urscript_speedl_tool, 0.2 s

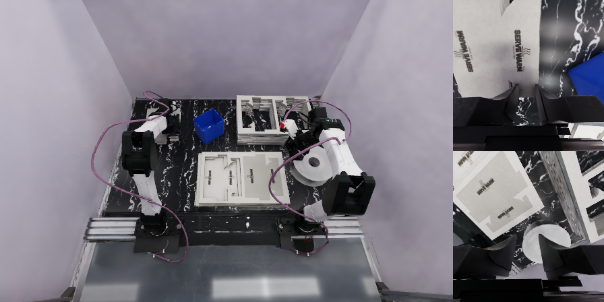R 308 788 477, -40 88 24, 52 1 85, 55. L -268 903 668, -6 84 53, 100 2 9, 38. Camera 956, 1 85 52, 100 -2 0

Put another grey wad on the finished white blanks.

speedl(in_tool([0.000, 0.000, 0.000, 0.00, 0.00, 0.00]), a=5) # right
rq_move(99) # right
speedl(in_tool([0.000, 0.000, 0.000, 0.01, 0.02, 0.01]), a=5) # left
rq_move(255) # left
